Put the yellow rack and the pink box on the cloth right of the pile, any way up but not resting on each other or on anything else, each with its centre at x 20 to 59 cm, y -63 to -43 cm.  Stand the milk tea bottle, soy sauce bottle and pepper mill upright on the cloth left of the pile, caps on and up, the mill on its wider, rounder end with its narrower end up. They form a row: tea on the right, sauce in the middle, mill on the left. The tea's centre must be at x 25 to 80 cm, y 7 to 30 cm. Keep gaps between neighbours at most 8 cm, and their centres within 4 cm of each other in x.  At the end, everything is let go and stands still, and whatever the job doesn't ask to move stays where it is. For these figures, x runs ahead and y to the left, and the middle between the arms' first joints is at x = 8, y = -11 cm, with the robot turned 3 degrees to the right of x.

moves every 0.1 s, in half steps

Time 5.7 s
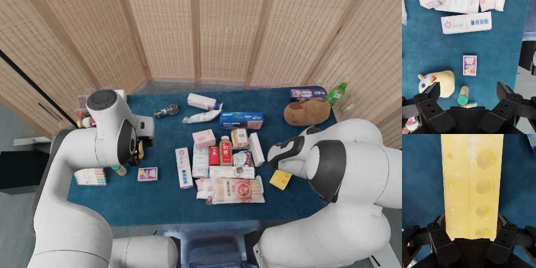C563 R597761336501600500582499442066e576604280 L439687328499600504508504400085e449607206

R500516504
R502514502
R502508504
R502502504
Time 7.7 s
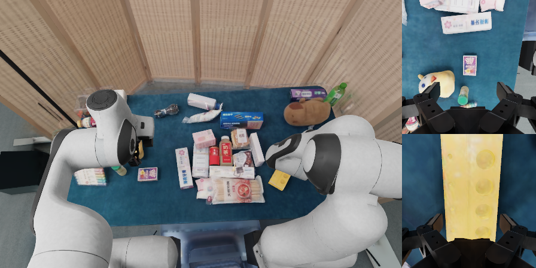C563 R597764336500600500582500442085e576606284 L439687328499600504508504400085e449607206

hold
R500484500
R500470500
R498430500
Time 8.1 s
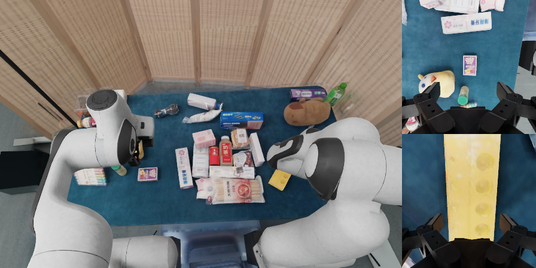C563 R597760337501600500582500443085e576604277 L439687328499600504508504400085e449607206

R498404498
R490372501
R479362504
R427406522498514500500
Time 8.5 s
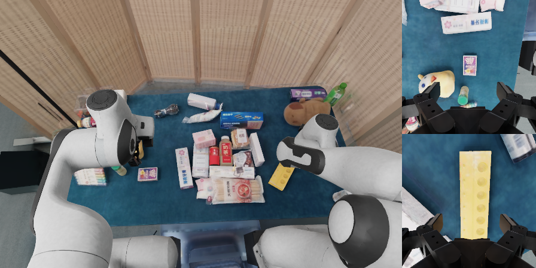C563 R593734338500600501580501441085e577598251 L439687328499600504508504400085e449607206

R383454537498528498500
R351496549498528498500
R357494552500528498500
R369486551502528500500
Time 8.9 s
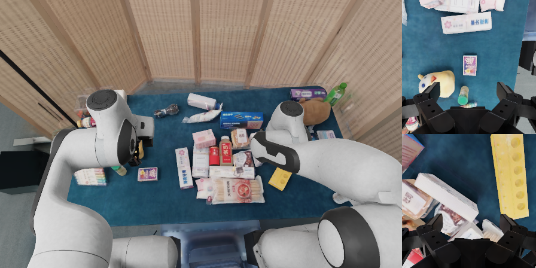C563 R565730347502600501567500425085e572598252 L439687328499600504508504400085e449607206

R365490549500526500500
R359492548498526500500
R361492550498528500500
R363490551500528498500
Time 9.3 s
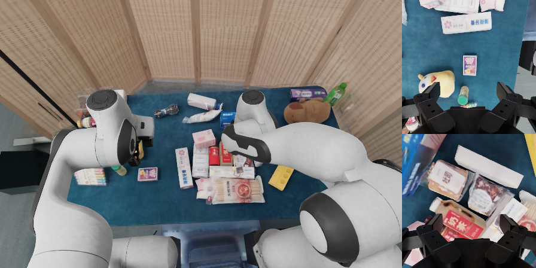C563 R536728357502600501550500413085e566600264 L439687328499600504508504400085e449607206

R363490549500526498500
R364492547500526498500
R363490551500528500500
R382510545498524498500
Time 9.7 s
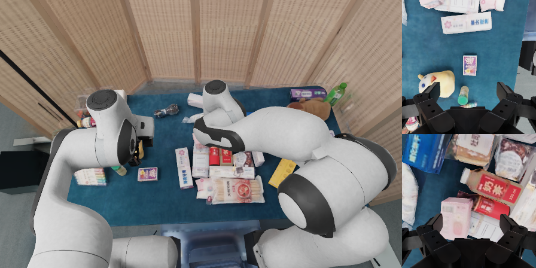C563 R508726366503600501532500405085e558604276 L439687328499600504508504400085e449607206

R399528539498520498500
R449546522500510498500
R485546510
R506524501
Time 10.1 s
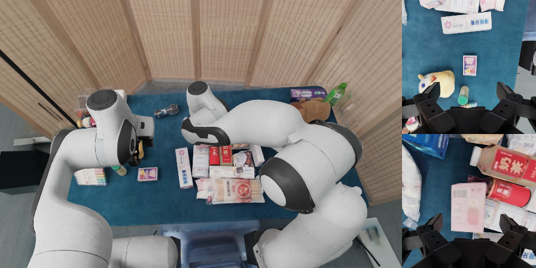C563 R498734369505600500526499403085e553609286 L439687328499600504508504400085e449607206

R500506502
R496498502
hold
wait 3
R495508505484502496500
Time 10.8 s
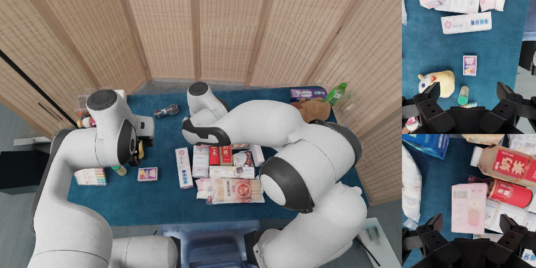C563 R498735369505600499526498403085e552610288 L439687328499600504508504400085e449607206

R492516513469506490500
R492544517473504493500
R497566510490500497500
R505562489
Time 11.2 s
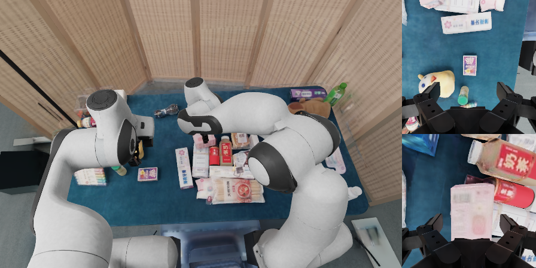C563 R498745371509598485523483404085e549617298 L439687328499600504508504400085e449607206

R503538490
R500520500
R504526500
R502520500500500500460
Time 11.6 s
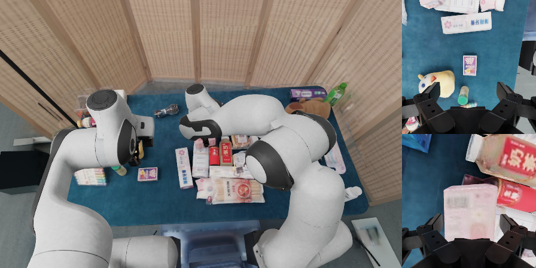C563 R498751369509599485523484404083e548618299 L439687328499600504508504400085e449607206

R500506502500500500460
R500494502500500500460
R500496500500500500460
R500500500500500500460
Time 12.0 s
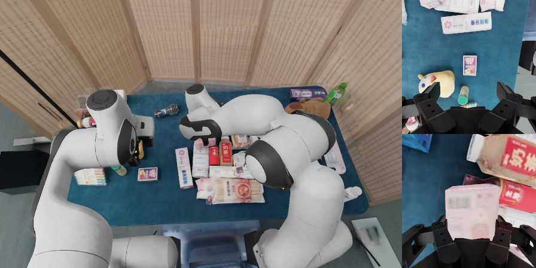C563 R498750370509599486523484404058e548619299 L439687328499600504508504400085e449607206

R500502498500500500460
R500502498500500500460
R500488498500500500460
R500472498
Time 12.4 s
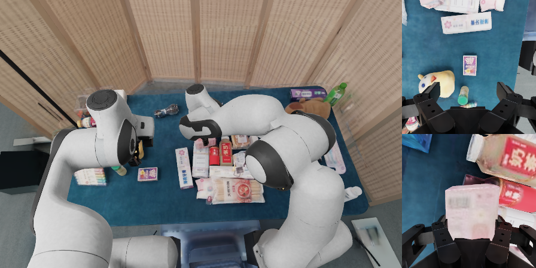C563 R498750370509599485523484404057e549618298 L439687328499600504508504400085e449607206

R518434500
R536404504
R590424508504500502490
R630462509507500505490
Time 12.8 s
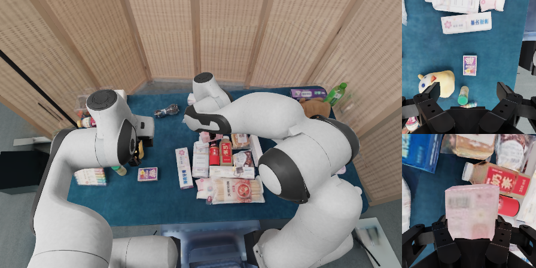C563 R510735371508599487523485404057e555611290 L439687328499600504508504400085e449607206

R654498510507500505490
R646496511507498505490
R633486514507498505490
R638488512507500507490
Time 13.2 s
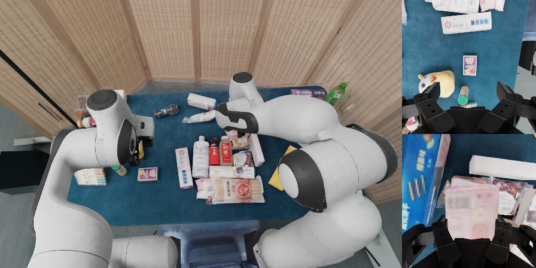C563 R541734373505600492524491403057e564606283 L439687328499600504508504400085e449607206

R644492511507500507490
R643492513507498505490
R638494512507498505490
R638500512509498505490
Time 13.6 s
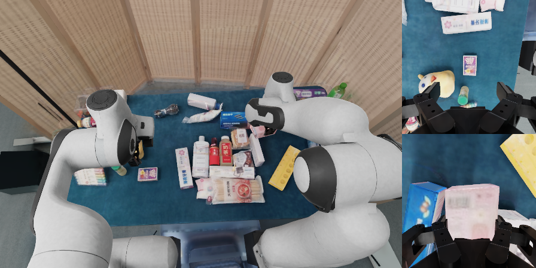C563 R572734375501600496524496403057e571604281 L439687328499600504508504400085e449607206

R621540512507498505490
R602578510506498503490
R549598510
R521586512
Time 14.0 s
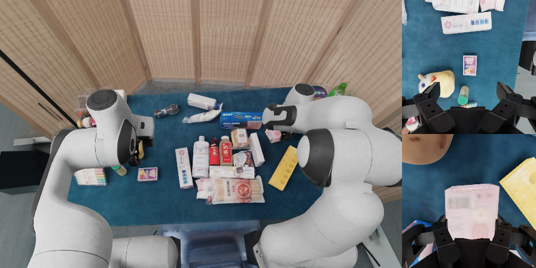C563 R590750376500600499525499403057e576609291 L439687328499600504508504400085e449607206

R499550510
R497534508
R501524506
R501520506
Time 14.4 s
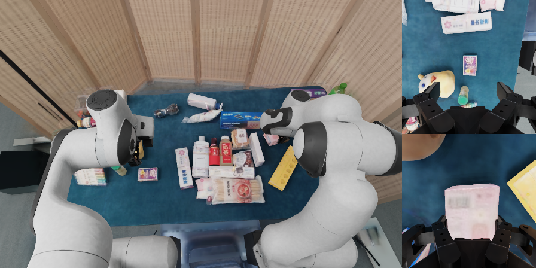C563 R590758376500600499525499403057e576613297 L439687328499600504508504400085e449607206

R499514506
R499510506
R499504506
R499500506
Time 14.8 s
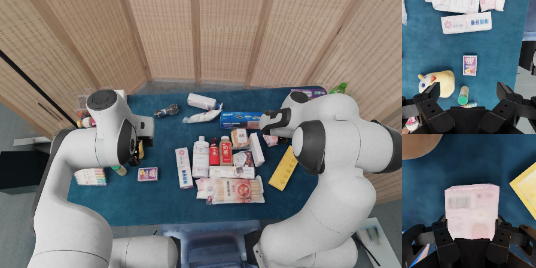C563 R590760376500600499525499403057e576614298 L439687328499600504508504400085e449607206

R499500506
R499500506
R500500504
R500500504
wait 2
R500504502
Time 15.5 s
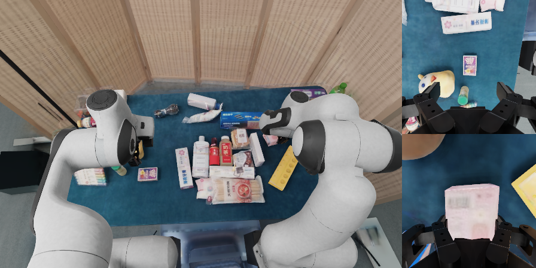C563 R590760377500600500525500403057e577614298 L439687328499600504508504400085e449607206

R500510500
R500500500
hold
R500498498
hold
R500498498500500500523
R500496498500500500523
R500496498500500500523
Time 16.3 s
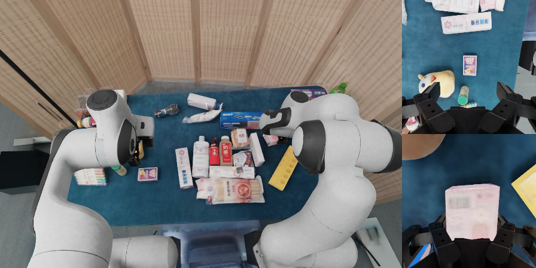C563 R590760377500600500525500403068e577614298 L439687328499600504508504400085e449607206

R500496498500500500516
R500496498500500500508
hold
hold
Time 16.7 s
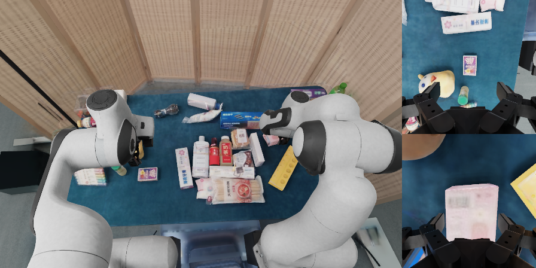C563 R590759377500600500525500403080e576613297 L439687328499600504508504400085e449606207

R500486500 L500510516500498498469
R500470500 L499518530501498494469
R503436494 L497542564501496488472
R506414485 L494554588502496484481
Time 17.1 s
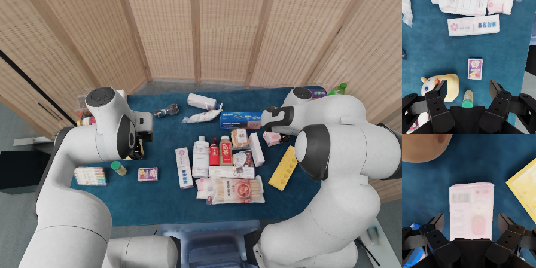C563 R590751376499600500525500403080e576610291 L439693336504600505510505401060e447603217

R516398466 L495568610500494482490
R522396450 L496572620500492480500
R527398441 L495572626503492478500
R527398441 L496572622503492478500
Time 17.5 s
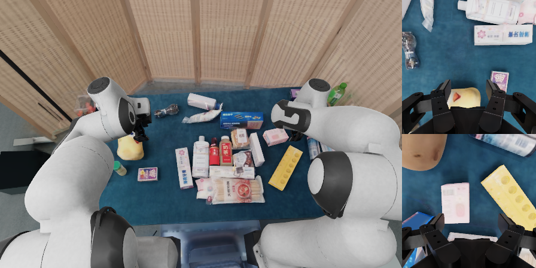C563 R594729367499600500525500403080e575601271 L437708360518598507517504402054e444599248

R522406448 L496570620503494478500
R521416454 L498570625502494480500
R514446469 L495572626503492478500
R510466479 L496574624503492478500
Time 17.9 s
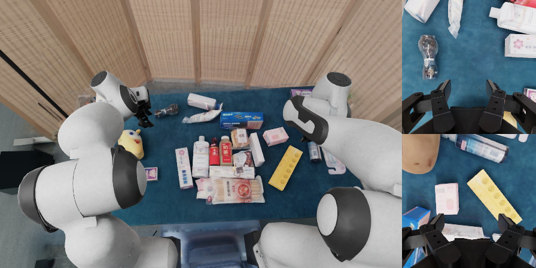C563 R598713359499600500525500403080e574598255 L437724385532594510523503403054e442607278

R505490491 L494572624503494478500
R504498496 L496570622503494478500
L501566609502494480500
L505568593502494482500
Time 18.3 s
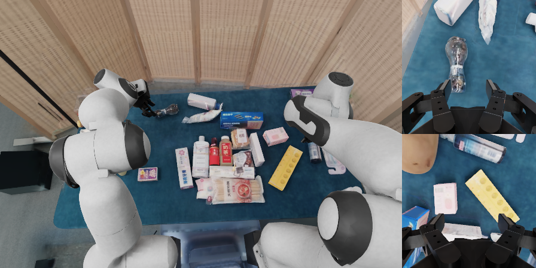C563 R598713358499600500525500403080e573598253 L436739408544589514529501404054e438622300

L514552554501498490500
L519538526
L514514504
L504502502
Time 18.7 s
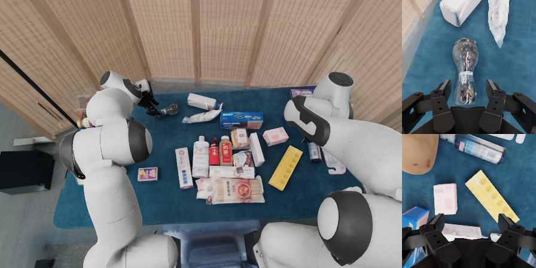C563 R598713358500600500526500403080e573598253 L439746413546587514529500404054e437629306

hold
hold
hold
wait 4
L505516505498498500500
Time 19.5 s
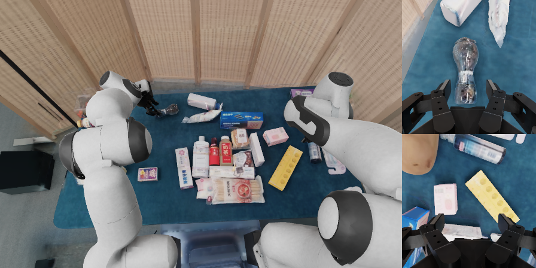C563 R598713358500600500525500403080e573598253 L438746413547587514529500404054e437630307

L511532509
L520552514500496500500
L526558517
L523546513
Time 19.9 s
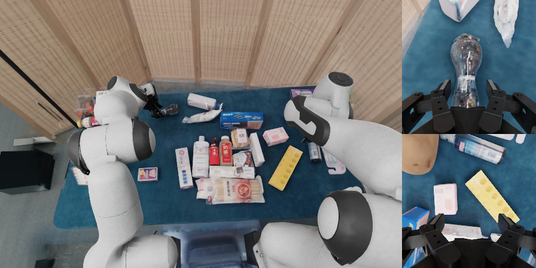C563 R598713358500600500525500403080e573598253 L443756415546587514531499405054e438635310

L517532510
L509520509
L511522505
L507514505500500502460
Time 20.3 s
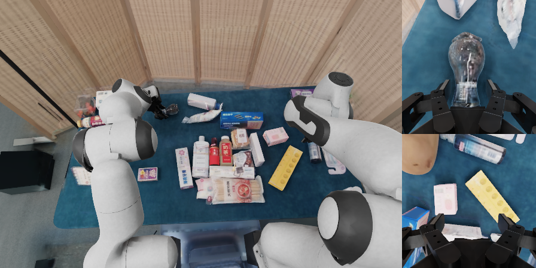C563 R598713358500600500525500403080e573598253 L445761416546587514531499405052e438638313

L502504504502500502460
L498496504502500500460
L496500500500500500460
L498502498500500500465
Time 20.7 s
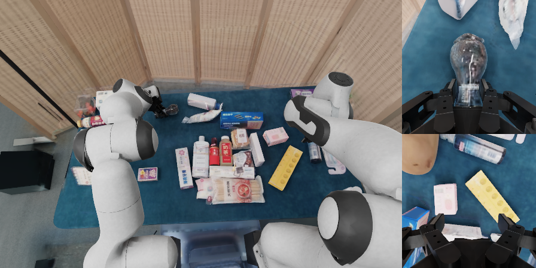C563 R598713358500600500525500403080e573598253 L445761417546588515531500405035e438638313

L500502498500500500465
L500502498500500500465
L500488498
L500472498
L495434489
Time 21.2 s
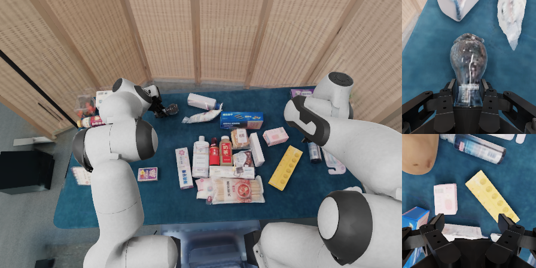C563 R598713358500600500525500403080e573598253 L445758416546587515531500405035e439636311

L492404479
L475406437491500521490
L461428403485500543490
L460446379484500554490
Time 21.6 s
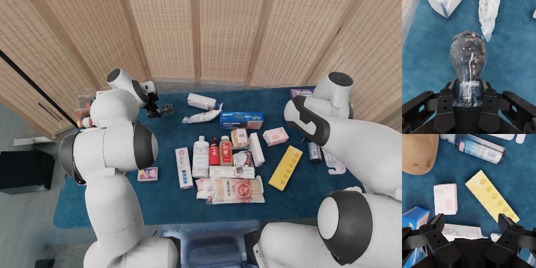C563 R598713358500600500525500403080e573598253 L439741402529595509530500405032e443620298

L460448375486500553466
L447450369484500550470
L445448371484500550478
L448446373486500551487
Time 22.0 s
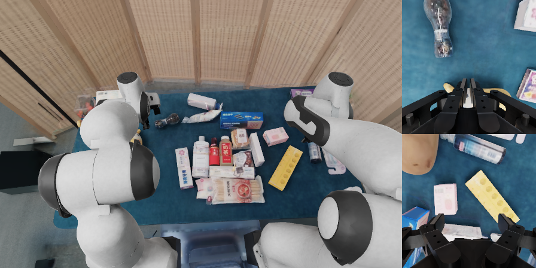C563 R598713358500600500525500403080e573598253 L429731376493600497529499404004e448607280

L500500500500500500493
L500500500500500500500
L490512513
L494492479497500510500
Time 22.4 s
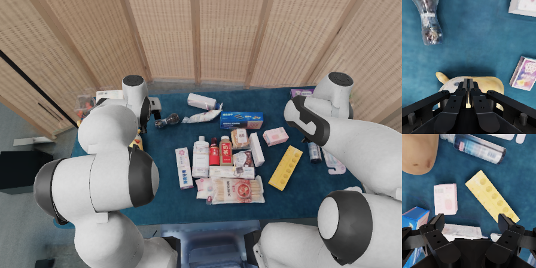C563 R598713358500600500525500403080e573598253 L428731373488599495529499404001e448606277

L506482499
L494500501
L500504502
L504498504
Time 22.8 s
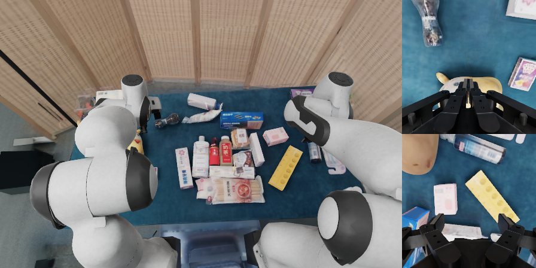C563 R598713358500600500525500403080e573598253 L428730372488599496529499404001e448605275

hold
hold
hold
hold
hold
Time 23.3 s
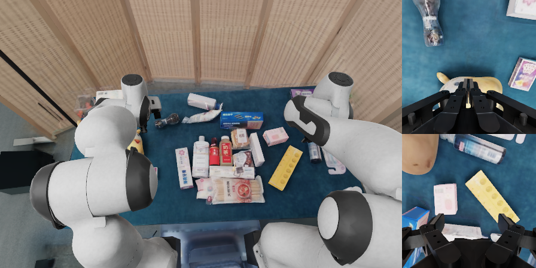C563 R598713358500600500525500403080e573598253 L428730373488599496529499404001e447605275

L506506517503498488540
L514510534509498477540
L522524567515498455540
L520524555512498463540
